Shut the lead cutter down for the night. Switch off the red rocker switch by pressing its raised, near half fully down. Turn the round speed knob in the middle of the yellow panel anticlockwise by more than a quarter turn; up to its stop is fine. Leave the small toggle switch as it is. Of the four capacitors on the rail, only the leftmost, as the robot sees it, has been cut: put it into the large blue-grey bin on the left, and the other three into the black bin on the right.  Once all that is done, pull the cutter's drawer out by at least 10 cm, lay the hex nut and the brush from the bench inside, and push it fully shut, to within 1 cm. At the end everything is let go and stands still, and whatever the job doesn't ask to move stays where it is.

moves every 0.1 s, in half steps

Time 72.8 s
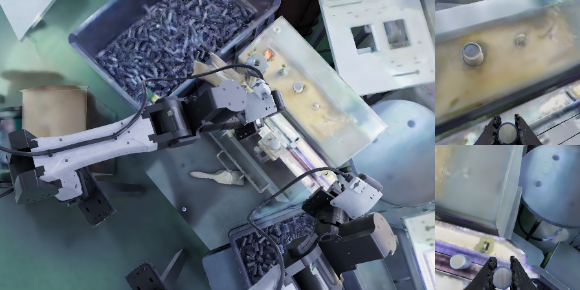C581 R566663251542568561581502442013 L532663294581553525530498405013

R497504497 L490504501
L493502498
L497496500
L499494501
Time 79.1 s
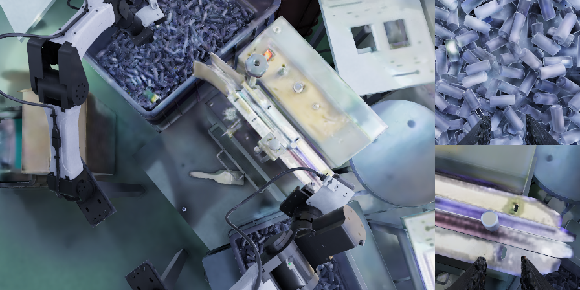C581 R555669250539574555580502440028 L442729375522596516559500419028

R502448534517496489500 L494518494
R501452530516498490500 L494518494
R501466518511498495500 L494516497
R498480507506500497500 L496516498
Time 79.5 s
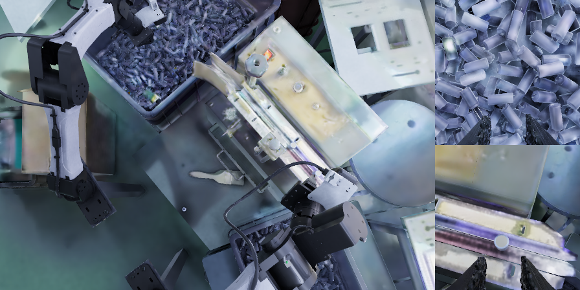C581 R556664254540570559581503442028 L442729374521596515559500419028

R500486500 L496516498
R500492497 L496516498
R497494497 L496516498
R497498497 L496514498
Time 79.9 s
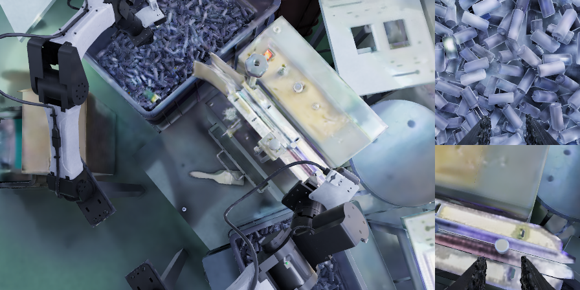C581 R556663254541569560581503442028 L442729374521597515559500419028

R497498497 L496514498
R497498497 L499510499
R497498497 L499504501
R497498497
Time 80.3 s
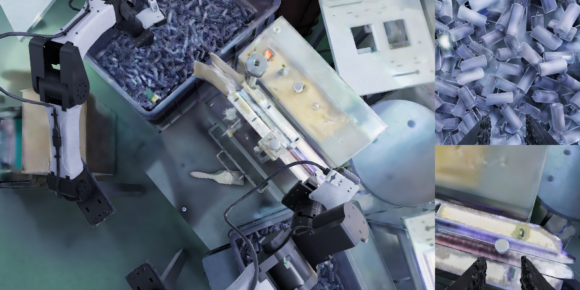C581 R556663254541569560581503442028 L442731374520597514559499419028

R497498497
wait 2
R497498497
hold
R507514510 L507484482500502500500
R515528524 L516470462499504499500
R521540530 L528444426497506497500
R528552535 L546404403500508494500
R531564526 L562362397509510489500
